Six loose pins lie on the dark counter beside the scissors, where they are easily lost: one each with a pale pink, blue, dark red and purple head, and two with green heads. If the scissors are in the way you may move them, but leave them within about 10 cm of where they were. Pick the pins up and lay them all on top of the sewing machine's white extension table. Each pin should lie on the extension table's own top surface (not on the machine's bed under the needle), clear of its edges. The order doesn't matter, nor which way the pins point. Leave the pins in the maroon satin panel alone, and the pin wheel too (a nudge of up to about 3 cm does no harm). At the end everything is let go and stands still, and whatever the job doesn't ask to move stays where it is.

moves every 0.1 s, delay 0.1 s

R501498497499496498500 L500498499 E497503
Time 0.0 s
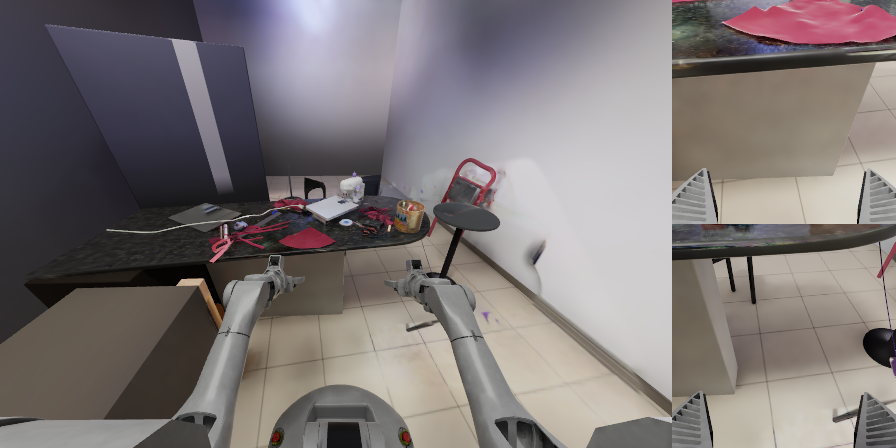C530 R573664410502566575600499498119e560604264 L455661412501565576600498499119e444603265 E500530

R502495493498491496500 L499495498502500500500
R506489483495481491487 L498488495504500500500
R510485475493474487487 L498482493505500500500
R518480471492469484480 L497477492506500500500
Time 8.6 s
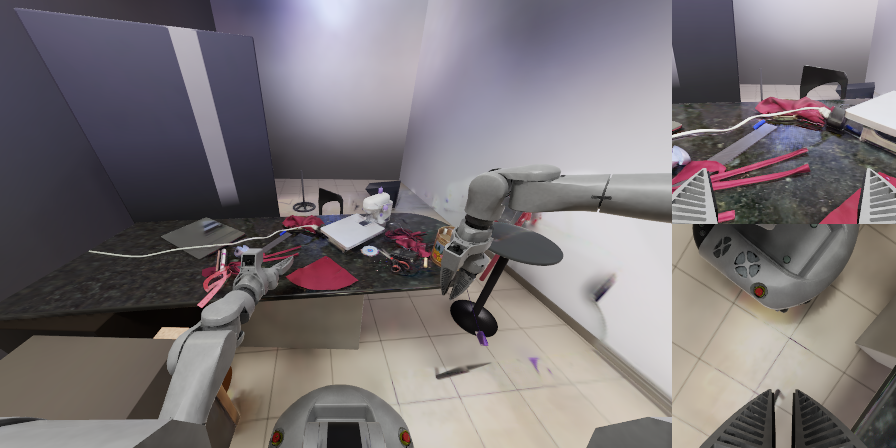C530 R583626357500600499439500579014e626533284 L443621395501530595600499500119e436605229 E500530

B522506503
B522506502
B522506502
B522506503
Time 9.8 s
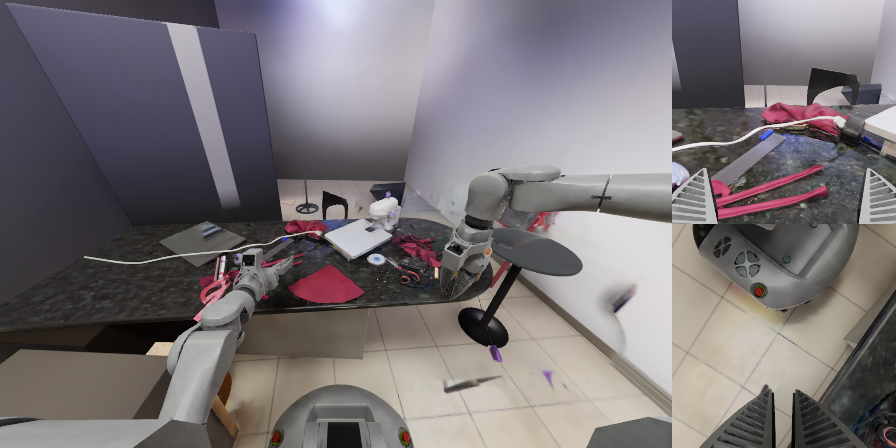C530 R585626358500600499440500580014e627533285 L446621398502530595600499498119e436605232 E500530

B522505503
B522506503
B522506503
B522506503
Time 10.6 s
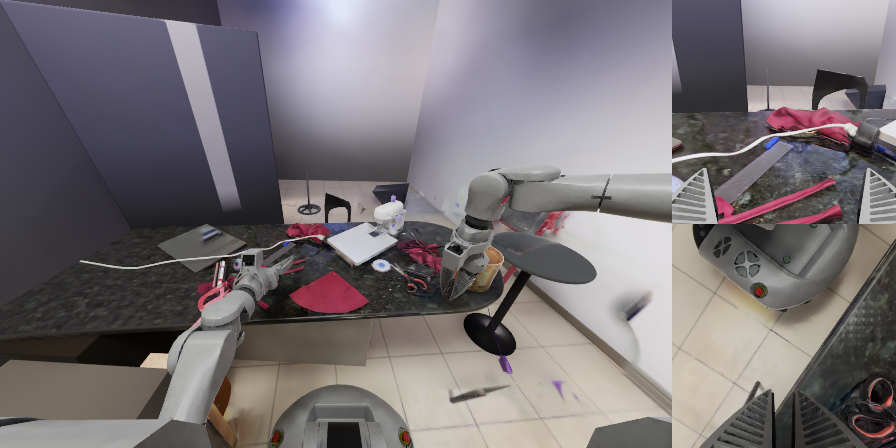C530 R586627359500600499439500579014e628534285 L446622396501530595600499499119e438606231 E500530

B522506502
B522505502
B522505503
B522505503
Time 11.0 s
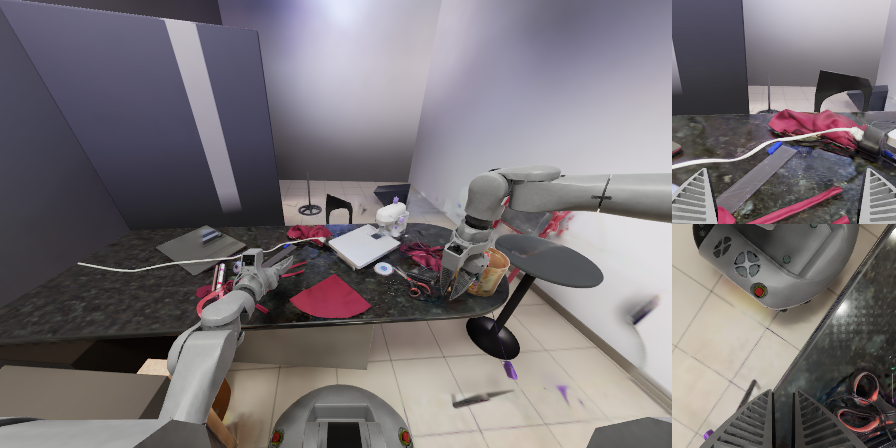C530 R587624357500600499440500580014e628531283 L447619397502530595600499498119e437603232 E500530

B522506503
B522506503
B522506503
B522506503
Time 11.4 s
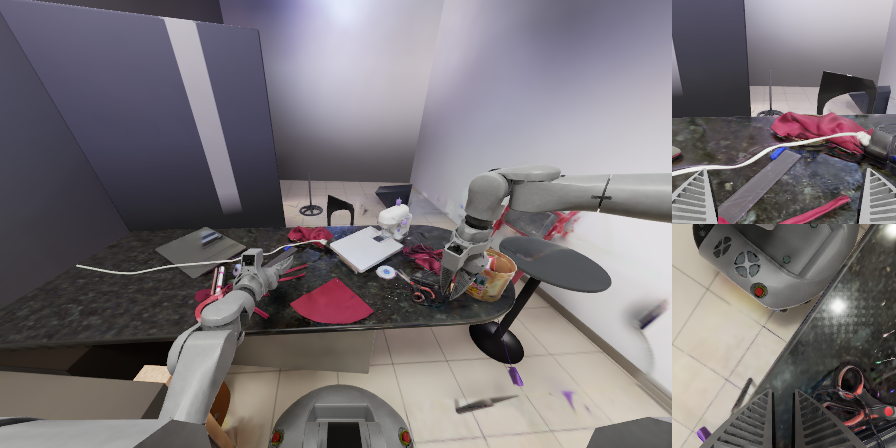C530 R583622358500600499439500579014e626529285 L443617396501530595600499500119e436601230 E500530

B522506503
B522506503
B522506502
B522506502
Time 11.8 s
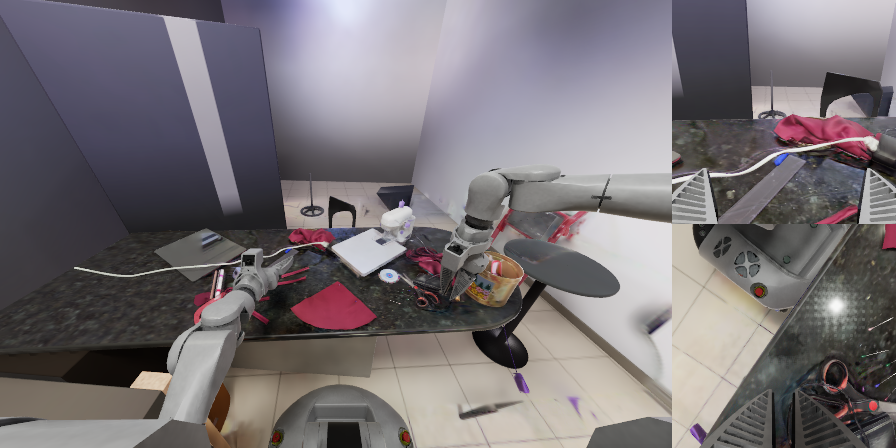C531 R586629356500600499439500579014e628536283 L445624394501530595600499500119e438608228 E500530

B522505502
B522505503
B522505503
B522506503
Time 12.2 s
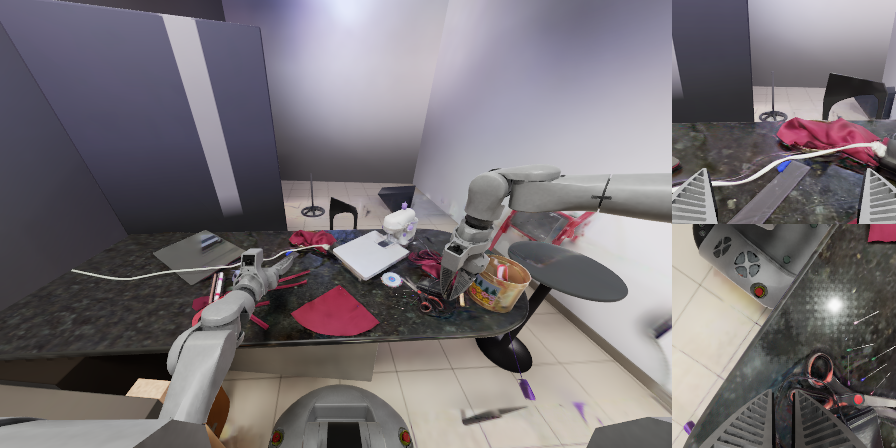C530 R586625362500600499440500580014e628532288 L446620401502530595600499499119e437604236 E500530

B522506503
B522506503
B522506503
B522506503
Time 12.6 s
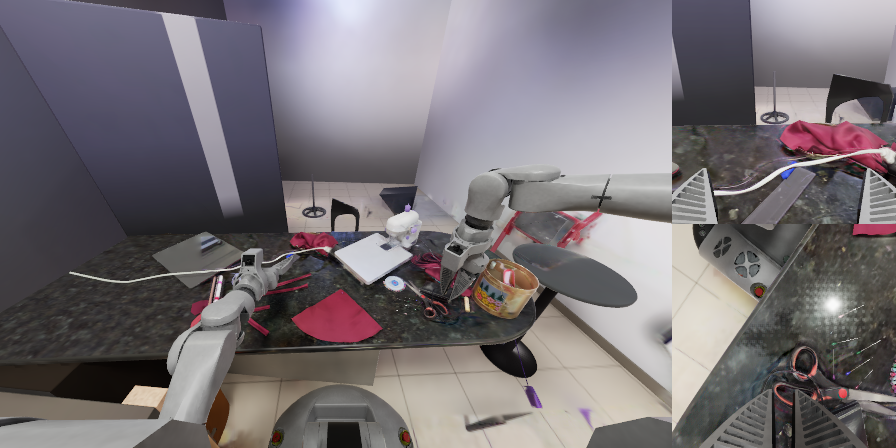C530 R582625355500600499439500579014e625532282 L442620393501530595600499499119e435604227 E500530

B522506503
B522506502
B522505502
B522505503
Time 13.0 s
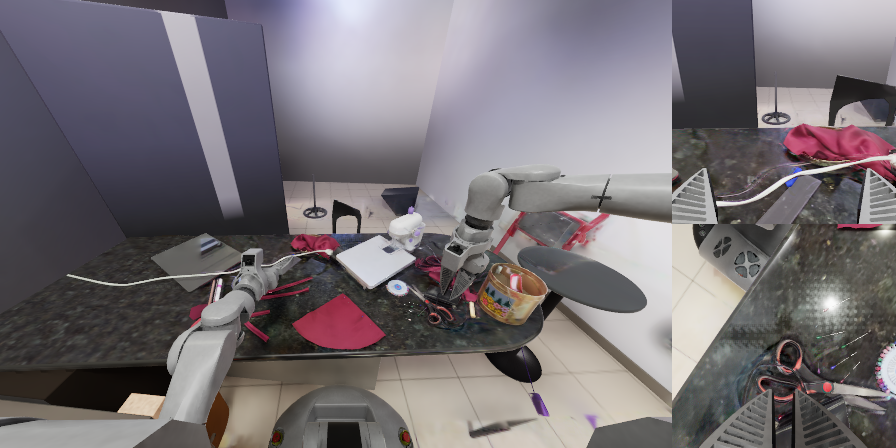C530 R586625359500600499439500579014e628532286 L446620397501530595600499499119e438604232 E500530

B522505503
B522506503
B522506503
B522506503
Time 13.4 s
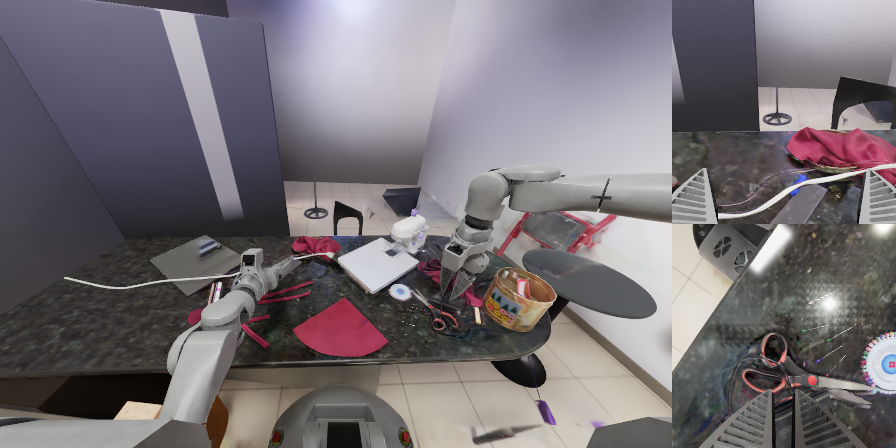C531 R585625357500600499439500579014e627532284 L445620395501530595600499499119e437604230 E500530

B522506502
B522506503
B522506503
B522505503
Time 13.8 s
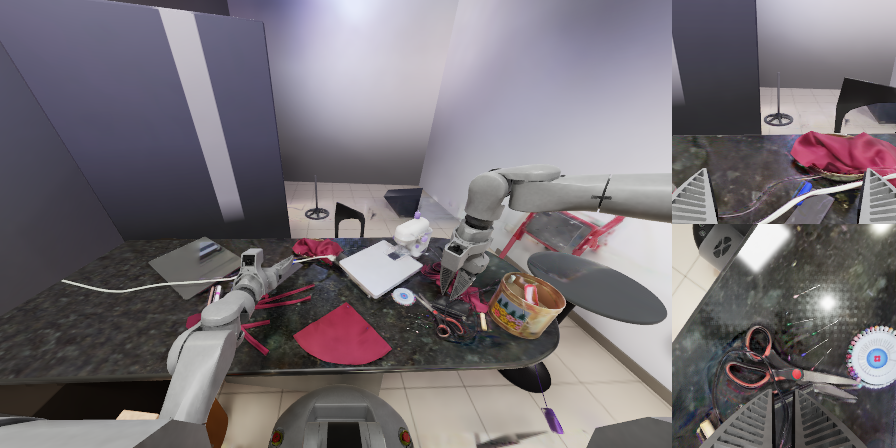C530 R586626360500600499439500579014e628533287 L445622397501530595600499500119e438605232 E500530

B522505503
B522505502
B522506503
B517505502
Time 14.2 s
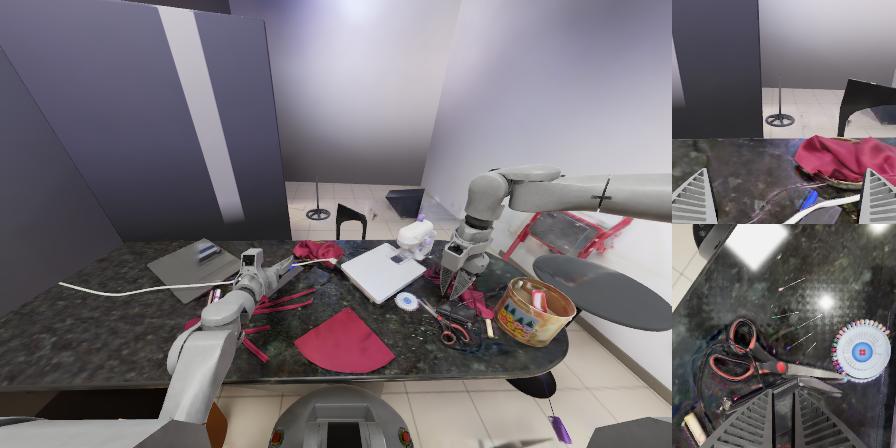C531 R584627358500600499439500580014e626534284 L444622396501530595600499499119e436606231 E500530

B512504501
B507503501
hold
hold
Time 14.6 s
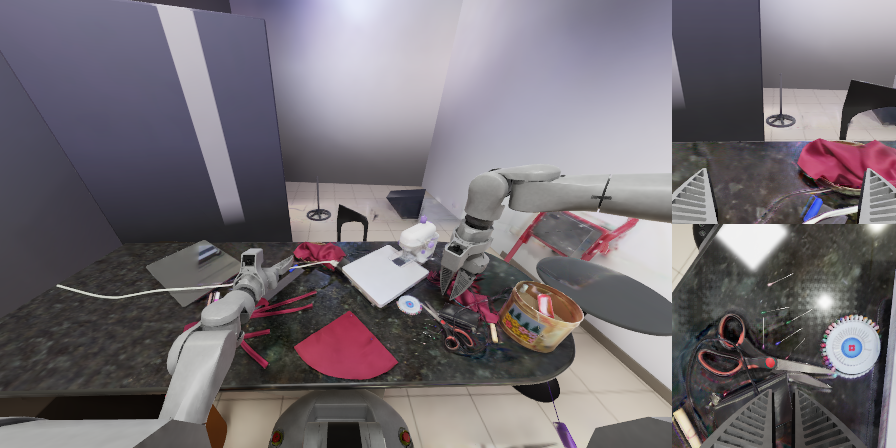C530 R583626359500600499439500579014e626533286 L443621397501530595600499499119e435605232 E500530

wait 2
R500502499501504499500
R499505498501508499500
R497513497500517499500
R496520494499525500500e499496503
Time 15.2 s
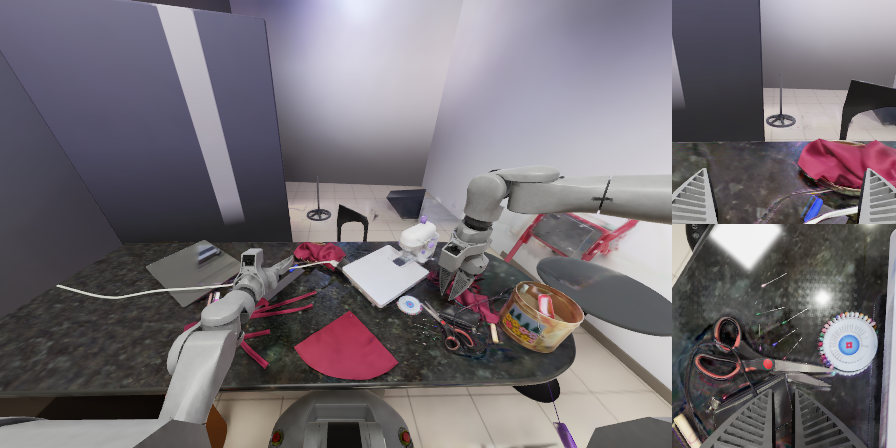C530 R583627360501600501446500584014e626533286 L443621397501530595600499499119e435605232 E500530

R493526490499532500500e498496505
R493519499502535499500
R493524494501537500500
R494530489499538500500
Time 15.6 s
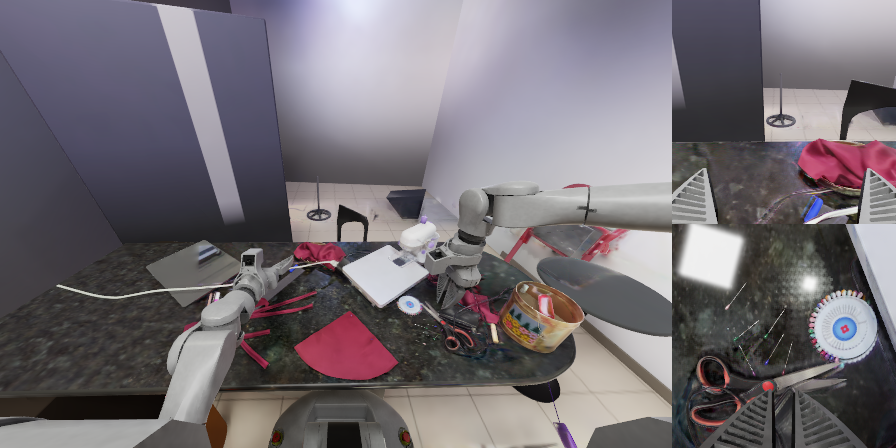C530 R580636358500600501489499599014e624534288 L443621397501530595600499499119e435605232 E500530

R495532487498533499500
R495533485498529499500
R498526486498517499500
R501521486497506499500
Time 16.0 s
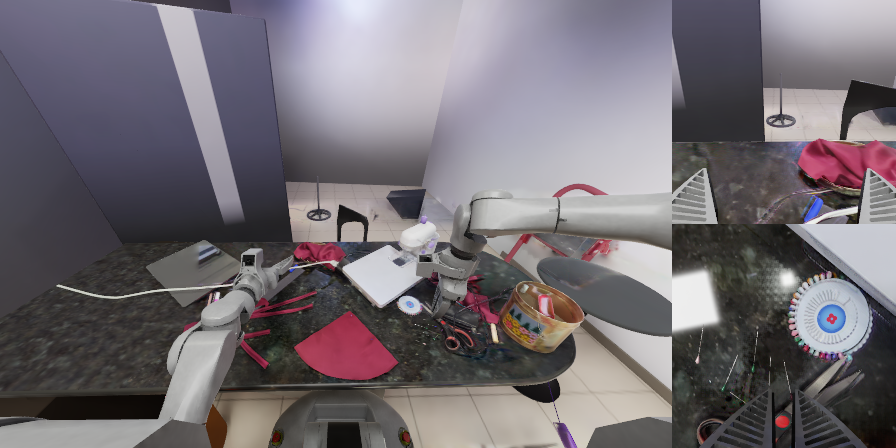C530 R577646355500600502532499595014e621539293 L443621397501530595600499499119e435605232 E500530

R499510493
R500504497
R500501498
hold
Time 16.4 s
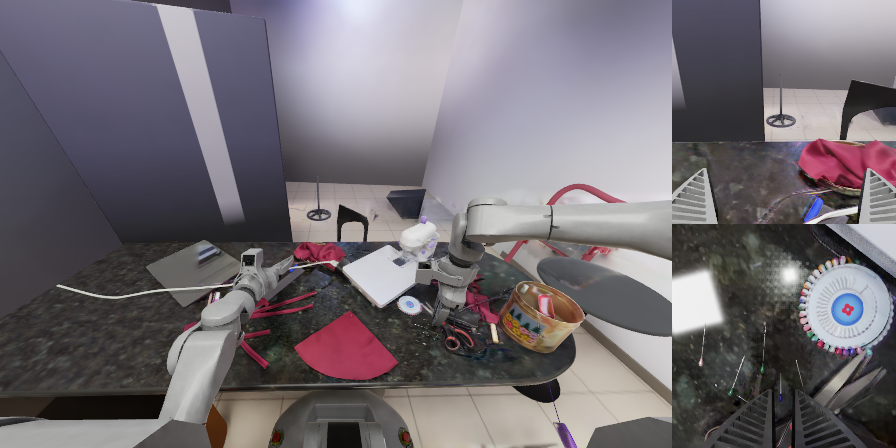C530 R577649353500600500534500594014e621542293 L443621397501530595600499499119e435605232 E500530

R500501498
R500501498
R500501498
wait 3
Re499486506
Re498472510
R499492514e496463514
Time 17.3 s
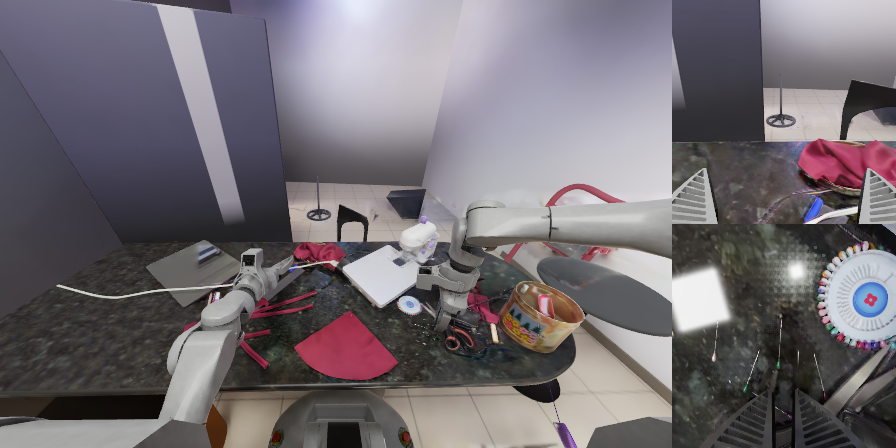C530 R577651350500600497535503594014e621539294 L443621397501530595600499499119e435605232 E500530

R500493512e494461514
R501492513503501499500e492458514
R501491516504501499500
R504493512503501500500
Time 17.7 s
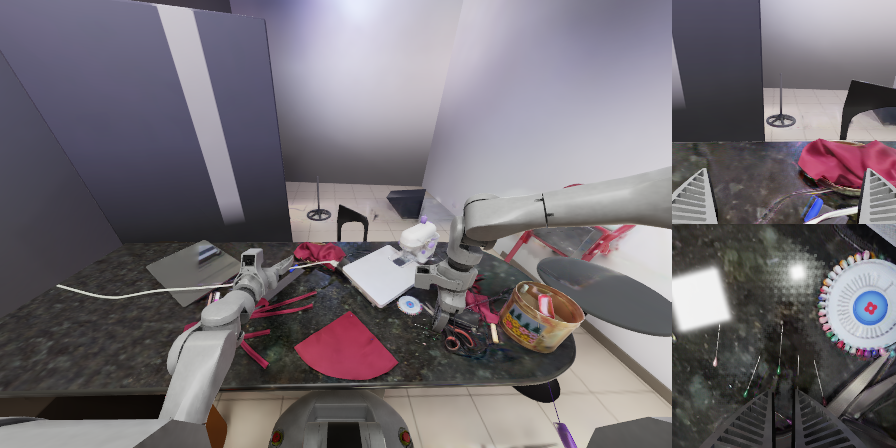C530 R576650351500600498533502594014e619529298 L443621397501530595600499499119e435605232 E500530

R507499503
R506500500
R503501499
R502502497
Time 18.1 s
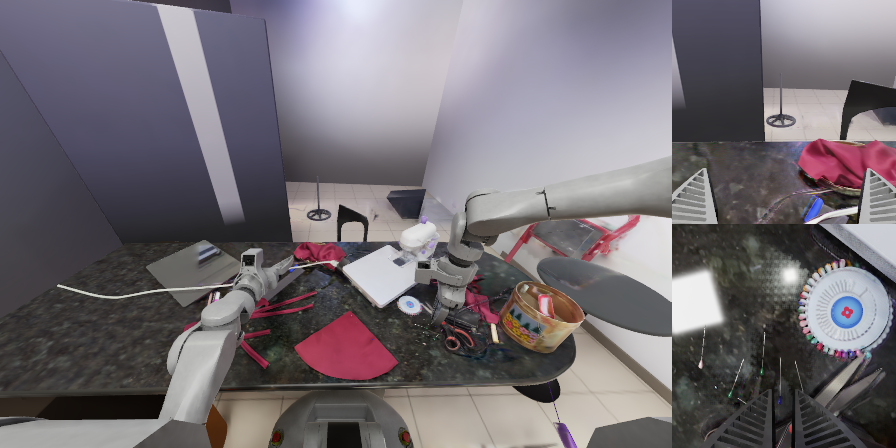C530 R576649353500600500534500594014e619526298 L443621397501530595600499499119e435605232 E500530

R502501498
R501501498
R501501498
R501501499
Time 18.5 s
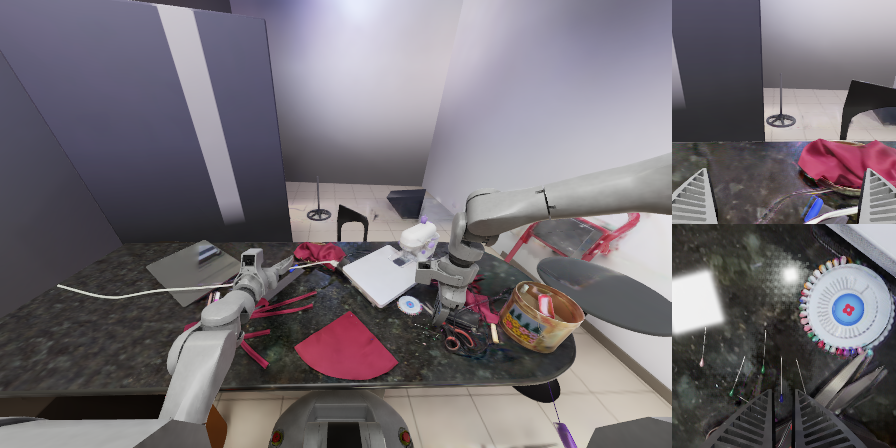C530 R577649353500600499535500594014e619525298 L443621397501530595600499499119e435605232 E500530

hold
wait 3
R499503499500501500500
R499505499
R500506499
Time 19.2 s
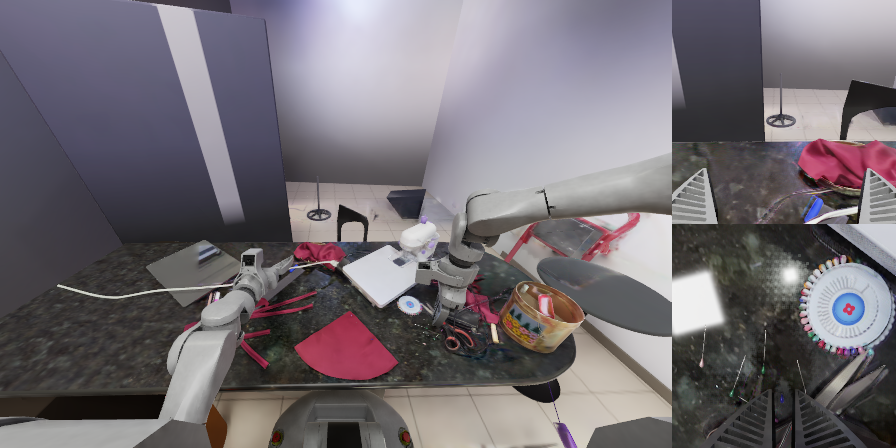C530 R577650353500600500535500594014e619525298 L443621397501530595600499499119e435605232 E500530

R500506499
R499505500
R499505500
R499504499
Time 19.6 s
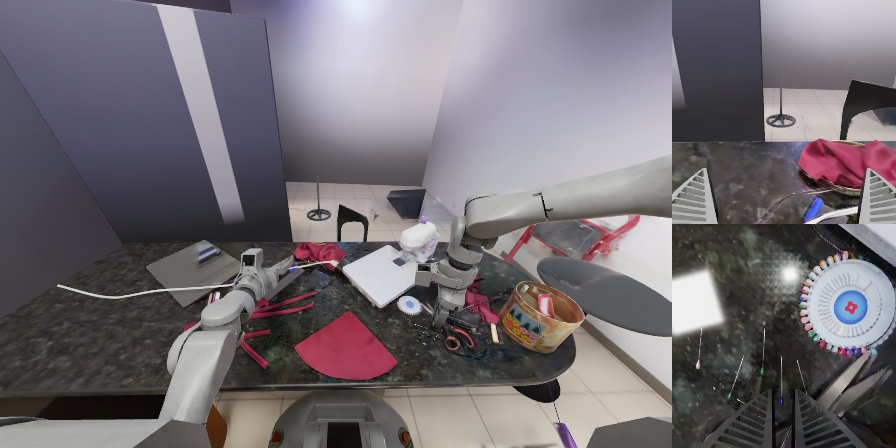C530 R577651353500600500536500593014e618525299 L443621397501530595600499499119e435605232 E500530

R499503499
R499502499
R499502500
R499503500
R499503499
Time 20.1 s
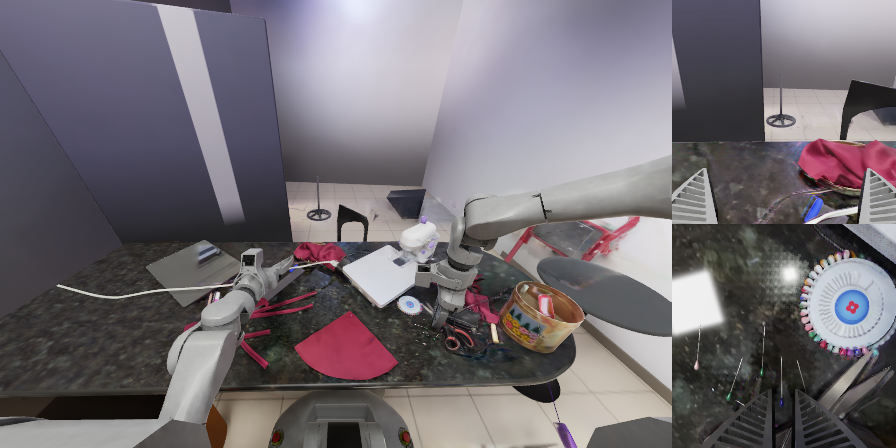C530 R577652353500600500536500593014e618526299 L443621397501530595600499499119e435605232 E500530

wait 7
R500501500
hold
R500501501
hold
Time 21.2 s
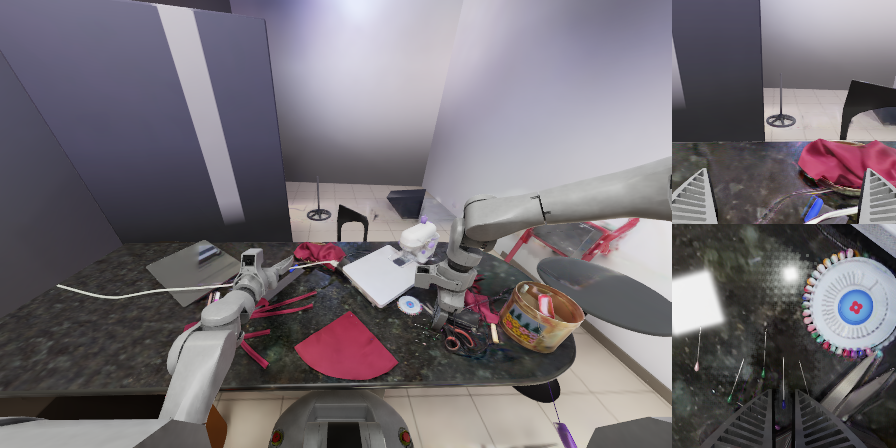C530 R577653353500600499535501593014e618526299 L443621397501530595600499499119e435605232 E500530

hold
hold
hold
R500501500
hold
R500501500
hold
hold
hold
hold
hold
R500501500
hold
R500501500
hold
hold
hold
hold
hold
R500501501
hold
hold
hold
hold
hold
R500502500
R500502500
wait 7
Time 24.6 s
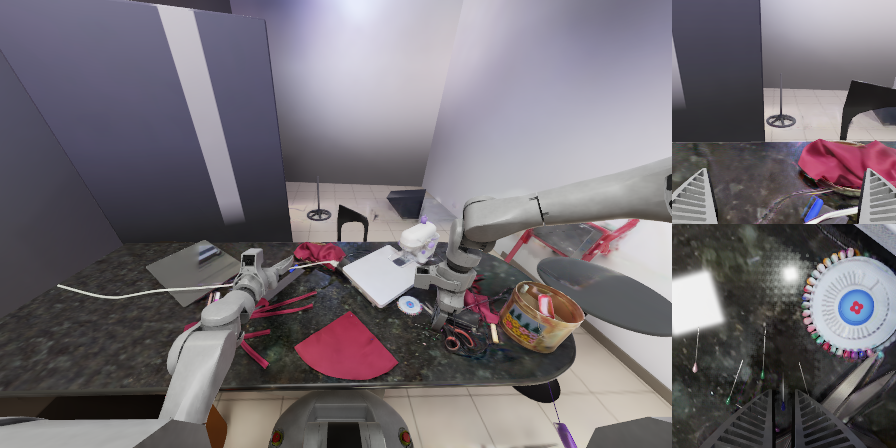C530 R577654353500600499536501593014e618527299 L443621397501530595600499499119e435605232 E500530

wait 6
R500501501
R500500501
R500500501500500500495
R500500501500500500495
R500501500500500500495
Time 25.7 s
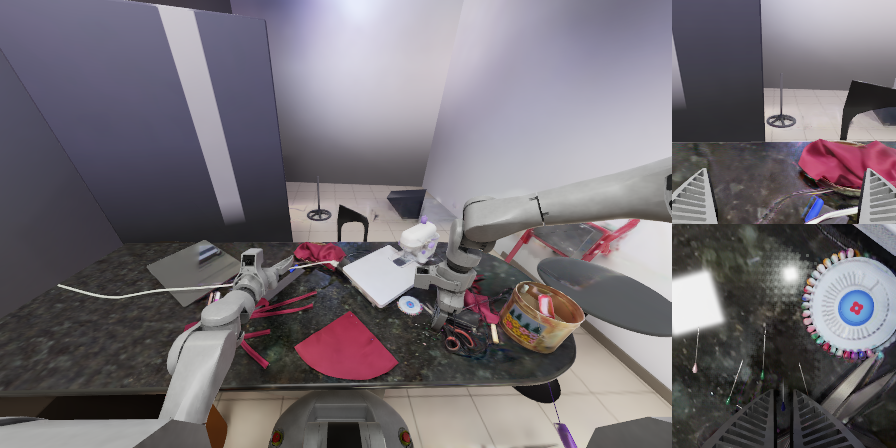C530 R577654353500600499536501593009e618527299 L443621397501530595600499499119e435605232 E500530

R500501500500500500495
R500501500500500500495
hold
hold
